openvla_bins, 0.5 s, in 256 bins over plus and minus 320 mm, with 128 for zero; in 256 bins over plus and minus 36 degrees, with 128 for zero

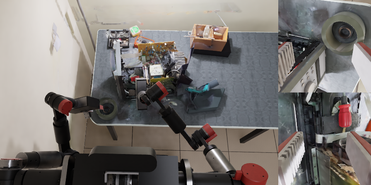R -2 -12 1304, -10 -14 98, -3 -99 -15, 39. L -209 78 1235, 43 19 88, -90 21 39, 52. Camera 1383, -1 -38 -92

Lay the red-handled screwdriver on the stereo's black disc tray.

129 133 120 127 126 128 143 128 128 128 128 128 128 190
